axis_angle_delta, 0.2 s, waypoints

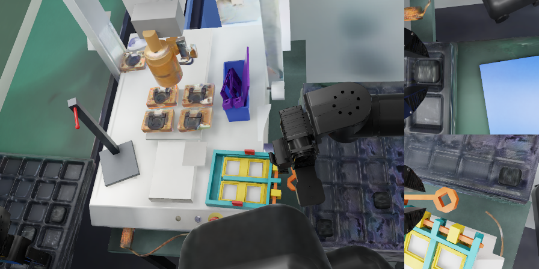R 362 -165 70, 16 -5 -99, 11 99 -3, 21. L 339 491 51, 0 0 -100, 40 91 0, 41. Camera -1 -9 967, 50 3 -86, -25 -95 -18

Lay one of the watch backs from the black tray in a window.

right position: 0.0 0.0 0.0; rotation: 0.88 0.47 0.11 0.4; gripper: 2.2
left position: -0.2 -0.1 -0.6; rotation: -0.60 -0.23 0.77 0.1; gripper: 4.1
